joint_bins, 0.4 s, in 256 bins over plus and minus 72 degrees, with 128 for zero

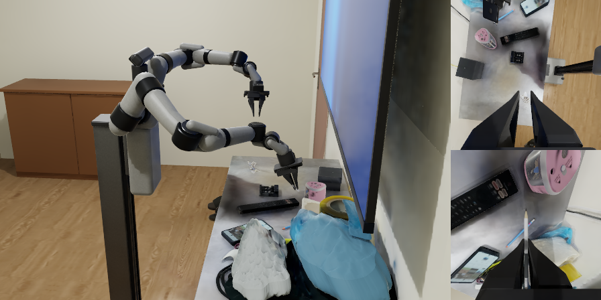R joints -54 34 -56 -96 -29 51 -67, 572 -153 117, 35 -9 -93, 94 -5 35, 6. L joints -71 74 -50 -119 33 37 -71, 418 164 293, 4 -44 -90, -99 -10 1, 19. Camera 467 -1758 836, -9 94 -34, 100 9 0

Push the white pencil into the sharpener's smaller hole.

112 116 108 139 107 115 119 0 128 128 128 128 128 128 128 55
